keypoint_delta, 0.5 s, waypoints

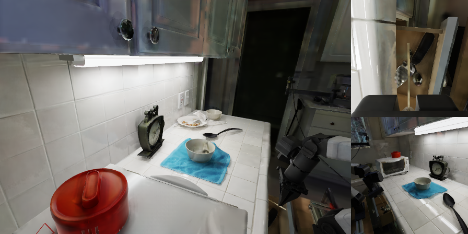R 390 485 464, -23 97 12, 89 25 -38, 2. Camera 679, 1 34 94, 100 -3 0

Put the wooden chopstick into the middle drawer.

R510554488488495507480495513
